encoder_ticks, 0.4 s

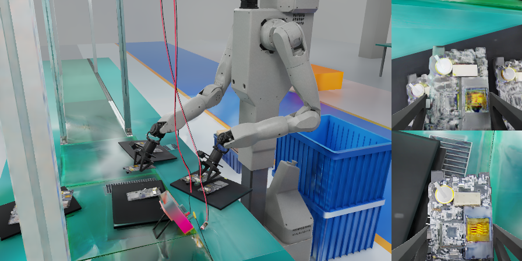R joints -27 5 28 50 -26 -39 -21, 718 33 93, 56 8 -82, 14 -99 -1, 71. L joints -20 13 -14 -100 29 36 -32, 430 216 67, 60 14 -79, 16 -99 -6, 71. Torso joints -135. Base. Camera 1069 1676 895, -35 -87 -34, -93 38 0
1744,2102,2363,2614,1747,1609,1809,71,1824,2194,1893,909,2379,2458,1688,71,-135,0,0,2048

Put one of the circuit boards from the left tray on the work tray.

1743,2096,2363,2611,1744,1611,1804,64,1889,2149,1847,941,2370,2447,1682,64,-135,0,0,2048
